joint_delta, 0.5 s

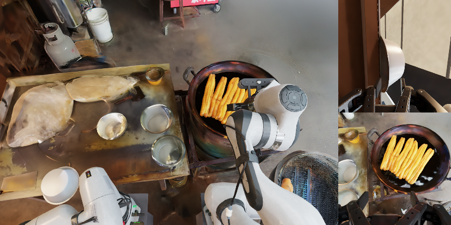R joints -5 -63 -6 -160 0 124 -9, 348 -304 448, 48 1 -88, 0 -100 -2, 90. L joints 117 93 12 -86 -68 48 94, 13 593 -9, 85 11 51, -51 -6 86, 46. Camera -95 -13 1162, 52 2 -86, -1 -100 -2

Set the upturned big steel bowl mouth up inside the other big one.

L475463480456479522495501
